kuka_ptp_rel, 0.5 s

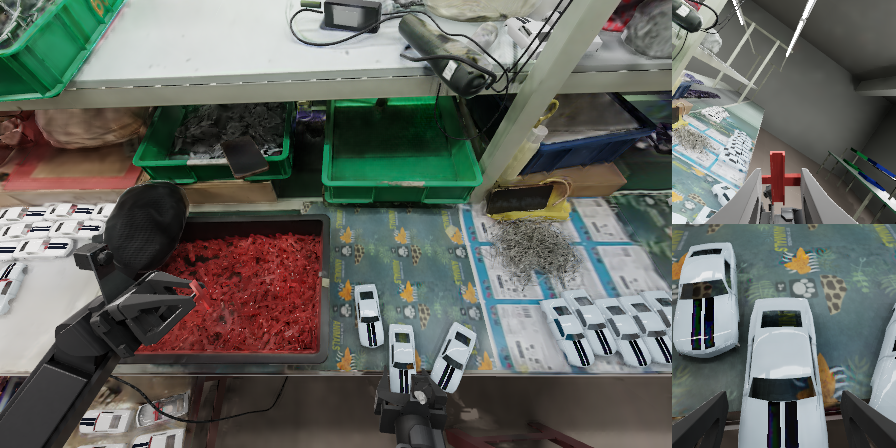R joints -13 39 16 -90 -40 -17 38, 514 -386 25, 82 -6 -56, -8 -100 -1, 70. L joints 56 0 -32 44 96 -49 -42, 588 -81 293, 13 -94 32, -83 8 56, 24. Camera 484 -276 634, 52 3 -85, 0 -100 -4

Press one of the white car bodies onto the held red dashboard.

R: PTP_REL {A1 0.05, A2 -0.30, A3 0.18, A4 0.68, A5 0.13, A6 0.20, A7 -0.59}
R: GRIP(71.6)
L: GRIP(10.6)
